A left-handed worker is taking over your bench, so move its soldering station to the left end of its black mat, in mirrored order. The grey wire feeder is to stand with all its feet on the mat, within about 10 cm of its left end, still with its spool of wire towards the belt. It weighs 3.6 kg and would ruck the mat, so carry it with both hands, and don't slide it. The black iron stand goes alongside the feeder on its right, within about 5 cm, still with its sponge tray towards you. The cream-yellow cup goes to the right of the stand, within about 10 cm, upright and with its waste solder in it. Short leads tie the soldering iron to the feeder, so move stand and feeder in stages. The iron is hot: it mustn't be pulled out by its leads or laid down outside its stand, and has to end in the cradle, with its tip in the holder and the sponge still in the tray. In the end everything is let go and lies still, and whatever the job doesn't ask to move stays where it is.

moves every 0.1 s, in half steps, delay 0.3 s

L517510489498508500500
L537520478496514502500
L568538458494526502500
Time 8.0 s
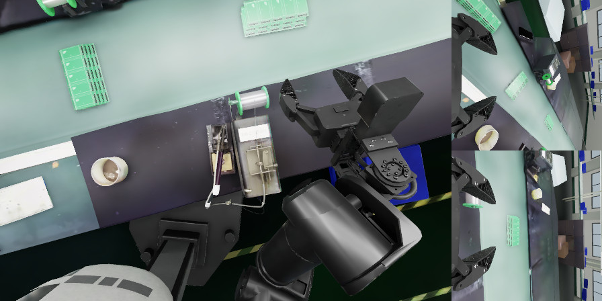C591 R540614291483557580598500521093e518610177 L342617250534559573590503456093e369597138

L589548443492534504500e502446432
L599558435490538505500e490430424
L602560428488540505500
L606560430490542505500
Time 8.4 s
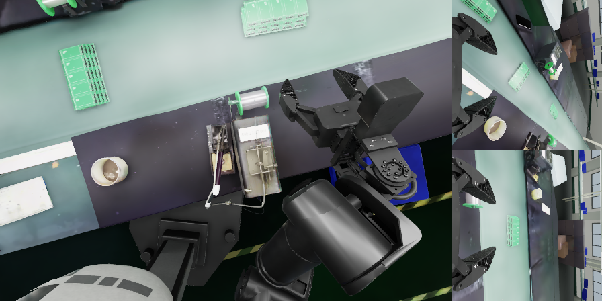C591 R540614291483557580598500521093e518610177 L351621245543561567583504444093e371594133

L606558432490542505500e470436462
L609562440488542505500e445438475
L609568442486544505500
L606570468492530500500
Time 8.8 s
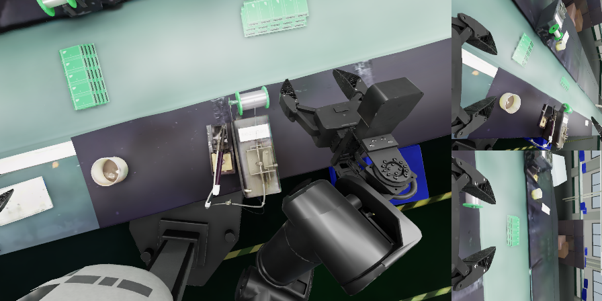C591 R540614291483557580598500521093e518610177 L371632232556566549564504423093e369583122

L598576491498512498500e475504517
L576560504e475506519
L552544501
L524522503
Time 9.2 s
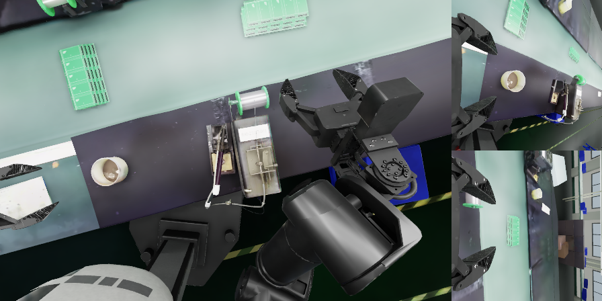C591 R540614291483557580598500521093e518610177 L391646225563571532545501411093e361577121

L510506501
hold
hold
hold
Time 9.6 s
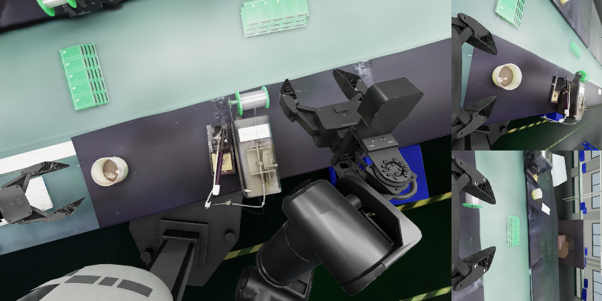C591 R540614291483557580598500521093e518610177 L400653225564570531543500410093e359579124

L508514504
L518528507498502502500
L533542510
L541546516
L547548515e496528528
L547548517e496528532
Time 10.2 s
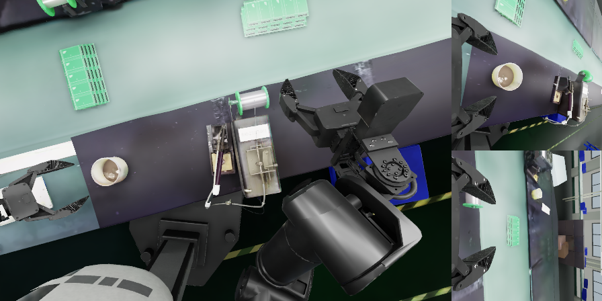C591 R540614291483557580598500521093e518610177 L402657226563571530543500410093e358581126

L541542514
L537536514
L525522509
L516512505
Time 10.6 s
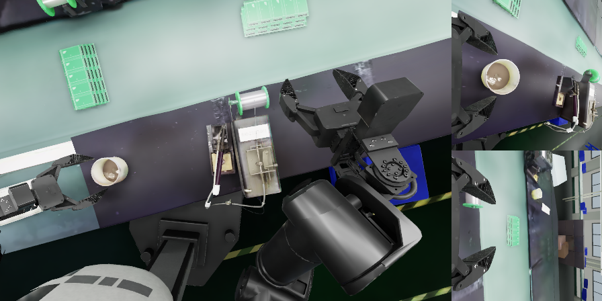C591 R540614291483557580598500521093e518610177 L410666230563571530543500410093e358586131

L506506502500500500480
L502504502500500500480
L500502500500500500483
L500500500500500500492
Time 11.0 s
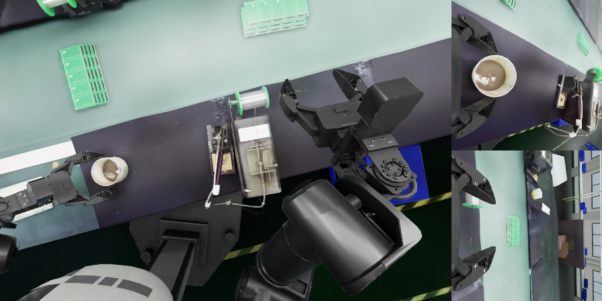C591 R540614291483557580598500521093e518610177 L414671232564571530542500409091e360590134

L498500500500498500491
L500500502500498500491
L500500502
hold
hold
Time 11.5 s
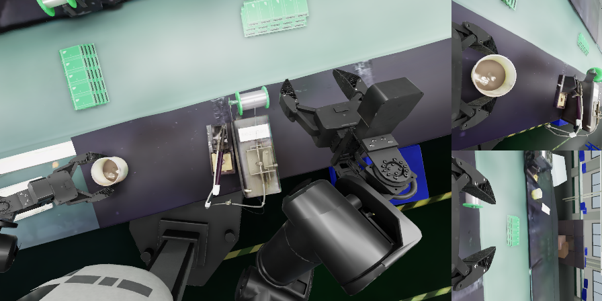C591 R540614291483557580598500521093e518610177 L414671232564571530543499410082e360590134

hold
L500492500
L500484500
L502470502
L506462504
L529472520
L550484535
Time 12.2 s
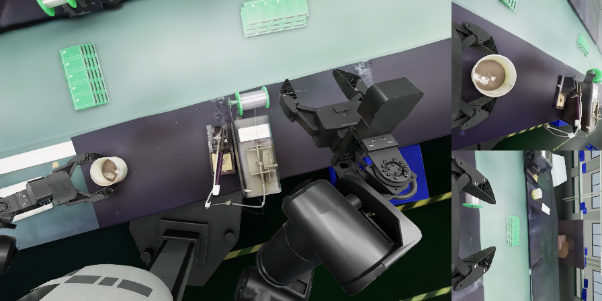C591 R540614291483557580598500521093e518610177 L414669232563572530543499410082e360590134

L575488548e511542551
L583490554e515546561
L587490555
L587492557
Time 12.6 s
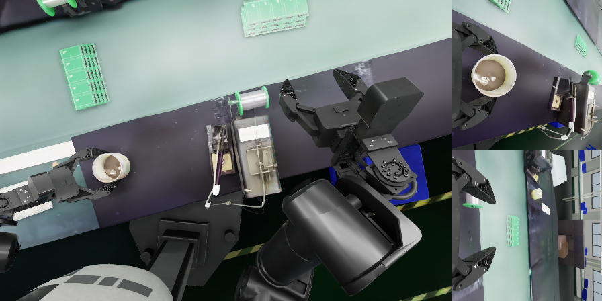C591 R540614291483557580598500521093e518610177 L420666236562572530544499410082e362593137

L587490557
L587492557
L587492555
L587492555e532528580
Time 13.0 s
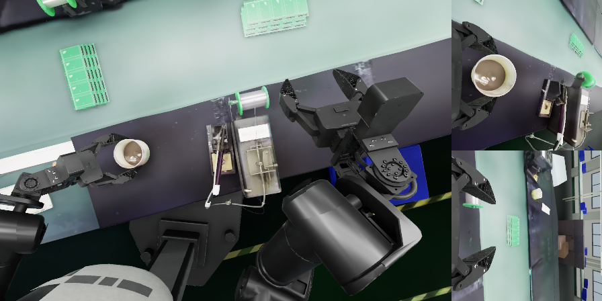C591 R540614291483557580598500521093e518610177 L435666247562572530544499410082e367602150

L581492552e524522579
L573492548
L552506533
L535520522
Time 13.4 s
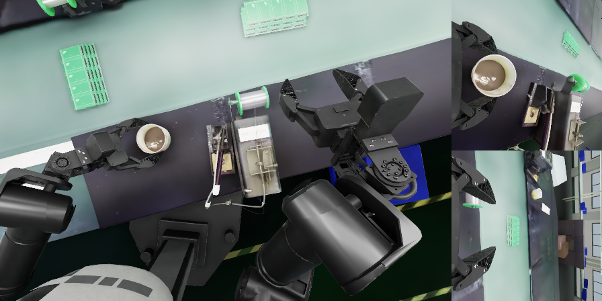C591 R540614291483557580598500521093e518610177 L451665258563572530544499410082e375609163

L514524507e491500521
L510516501e481498517
L500512502
L502510500
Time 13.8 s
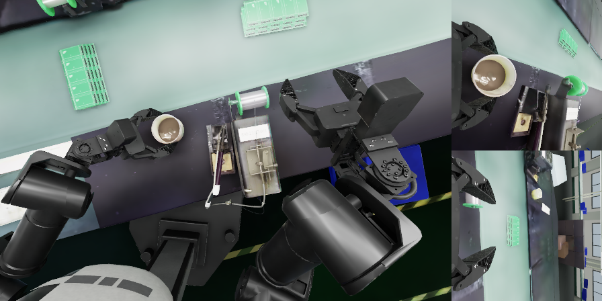C591 R540614291483557580598500521093e518610177 L459668264563572530544499410082e379611172

L504502500
Le490498505
Le490498505
hold
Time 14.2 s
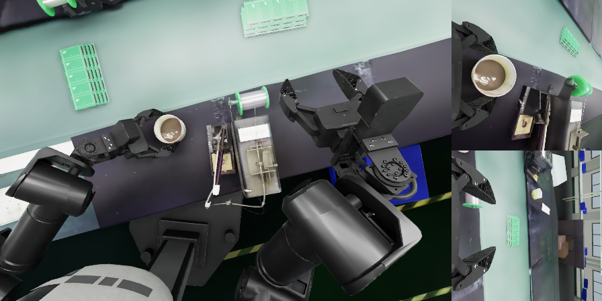C591 R540614291483557580598500521093e518610177 L460671264563572530543500410082e377611174

hold
hold
L502498498500502500514
L502498500500502500511
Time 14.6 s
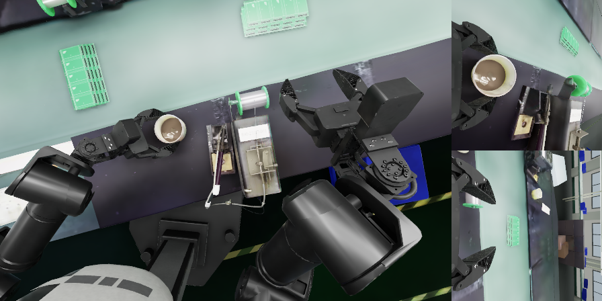C591 R540614291483557580598500521093e518610177 L460671264563571530543500410082e376610175

L502498500500500500509
L500502500500500500505
hold
hold
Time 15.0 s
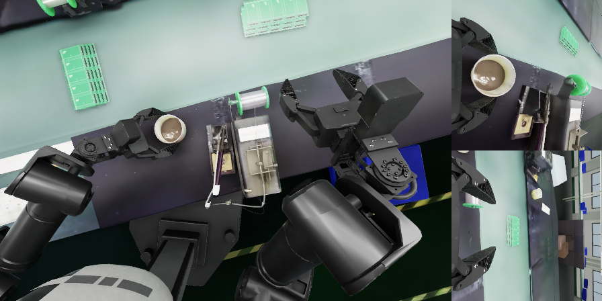C591 R540614291483557580598500521093e518610177 L460670264563571530543500410089e376610175

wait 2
L504478502
L508454504
L530424504502506498500
L550412497502512500500
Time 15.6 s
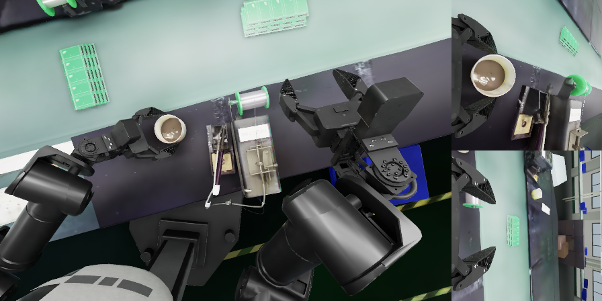C591 R540614291483557580598500521093e518610177 L460670264563572529543499410092e377610176

L581446478504530500500e500496570
L604486456504544500500e502492578
L576514460502538504500
L556508471500528502500
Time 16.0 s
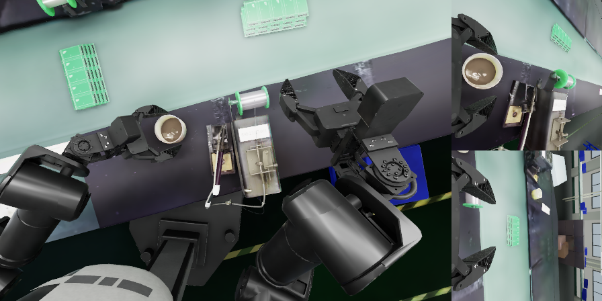C591 R540614291483557580598500521093e518610177 L467658262565572525536499407092e378610181

L527504488500512500500
L510500497
hold
hold
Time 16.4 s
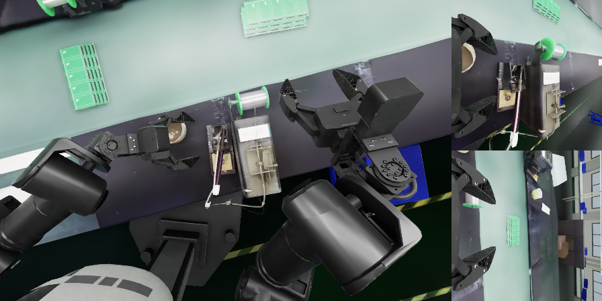C591 R540614291483557580598500521093e518610177 L481658255569572510514500401092e379609192

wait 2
L510510503
L522522507500502502500
L536536506
L544542508
L540542504
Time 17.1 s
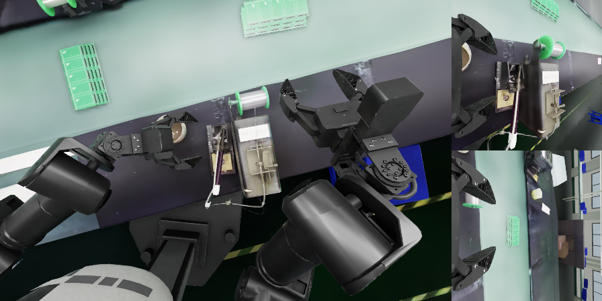C591 R540614291483557580598500521093e518610177 L483660256569572509514500401092e380610193

L534536504e517496523
L522522503e505494526
L510512505
L504506502500502500460
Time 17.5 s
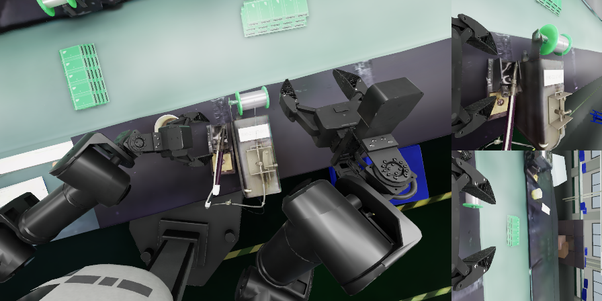C591 R540614291483557580598500521093e518610177 L491668257569572509513500401092e386610195

L502502502500500500460
L500500502500500500460
L500500500500500500460
L500500500500500500460
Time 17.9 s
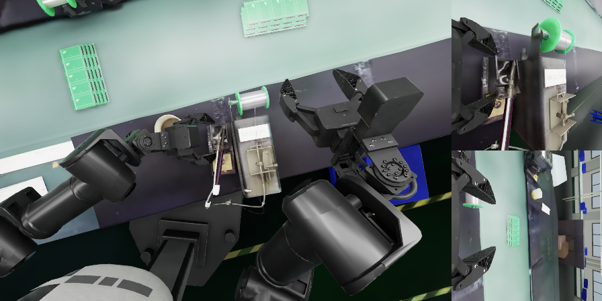C591 R540614291483557580598500521093e518610177 L493670257569572509513500401083e387609198

L500498500500500500460
hold
hold
hold
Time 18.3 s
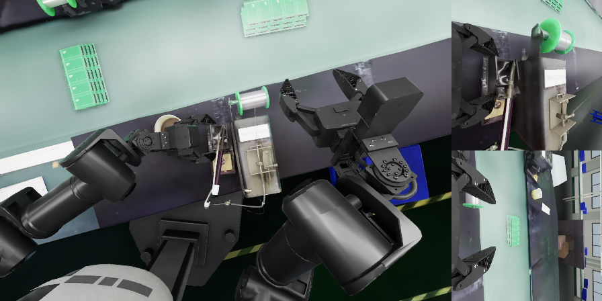C591 R540614291483557580598500521093e518610177 L493670257569572509513500401079e387609198

hold
L502492500
L502484500
L500472500
L500464502502502498490
L498472500502510498490e476488531
L494484498502518500490e470484542
L484492501504524502490
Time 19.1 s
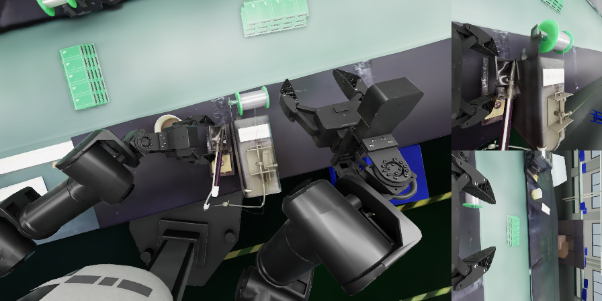C591 R540614291483557580598500521093e518610177 L492667256568573508513499401079e386609198

L484494495504528500490
L479496491502530498490
L477498491502530500490
L478500495502526500490
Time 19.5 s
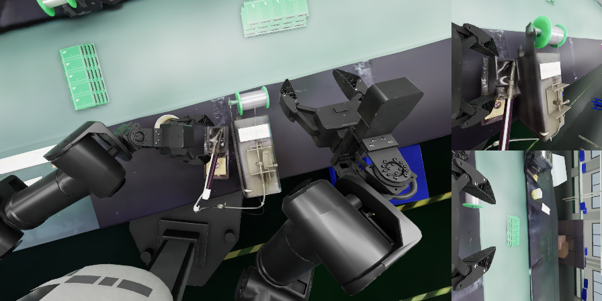C591 R540614291483557580598500521093e518610177 L490665254569572499499499400079e381606204

L484498497502524500490
L486504497502520500490
L490508499502516500490
L494516500500508500490
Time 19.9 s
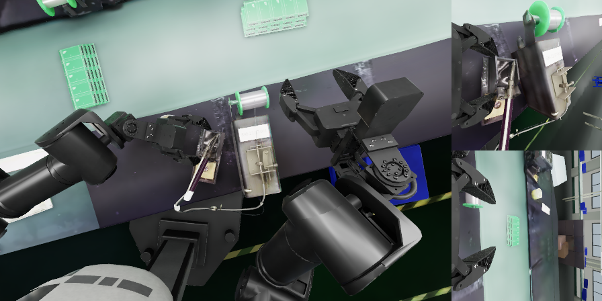C591 R540614291483557580598500521093e518610177 L486665252568572485479499402079e377603210

L500520502
L504516502
L506508500
L504502500
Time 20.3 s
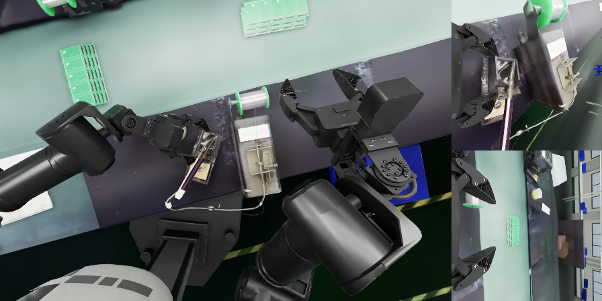C591 R540614291483557580598500521093e518610177 L484668251566573479471500404079e376601213

L504498500
L504498500
L504498500
L504498500
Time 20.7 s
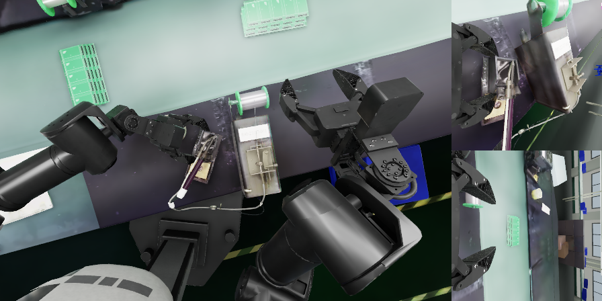C591 R540614291483557580598500521093e518610177 L484670251566573479471499404079e376602213

L504498500
hold
hold
hold
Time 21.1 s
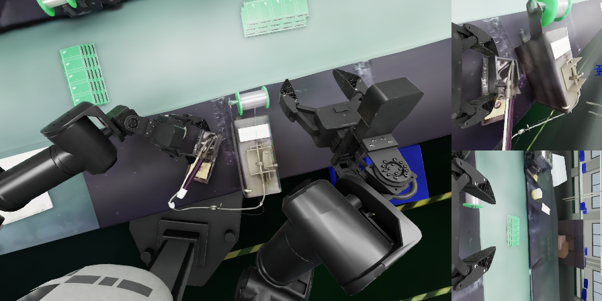C591 R540614291483557580598500521093e518610177 L484670251566572479470500404079e376602213

hold
R501504490500488500500 L500498500500500500514
R501508478500478500500 L500498500500500500513
R512520459500466500500 L486482505500500500512
R511526449500454502500e573482444 L467472512500498500506
R521532443498452502500e583474447 L449438519500496498500
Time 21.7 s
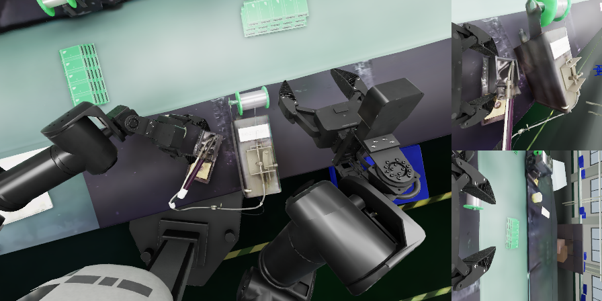C591 R539614290477556579596500527093e521609175 L485669251566572479470500405083e376601213

R521530441498450500500 L441414517500494496500
R517530443498448502500 L460388510501486488500
R517528443500448502500 L480380501499480482500
R515528445500450502500e576456494 L523394481497478476500
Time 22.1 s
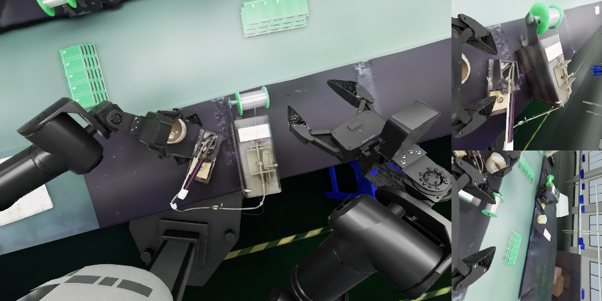C591 R539618281451555567581501559093e533606167 L479660253568571479471500404092e370600212

R513526447500450502500e580448502 L553416473496474472500
R513530441498448500500 L588464453495478474500e550548421
R511530443498448500500 L605506448495480478500e570550418
R509526449498448502500 L613524444495482478500
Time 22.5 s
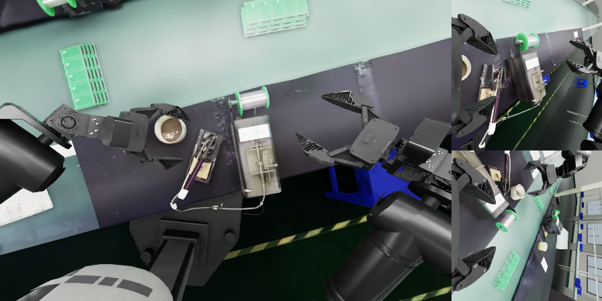C591 R540622269428553544552500585093e546599166 L479638252579560490486502401092e364601205

R507524454500448502500e577418546 L607528444495484480500
R503528452498446500500 L580524456493488486500
R501536450496446498500 L554520465496492492500
R481544451496460498500 L523514487
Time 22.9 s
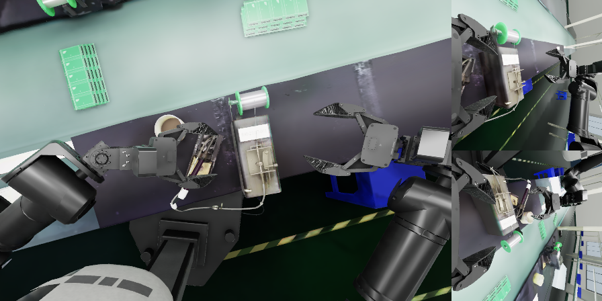C591 R541626258415551514516499599093e558589173 L500636244589545502501503400092e375609191

R469552448496468496500e508480530 L507510490e493498510
R462546460496484498500 L498506498e485496521
R461532480 L496508500
R479516489 L496506498
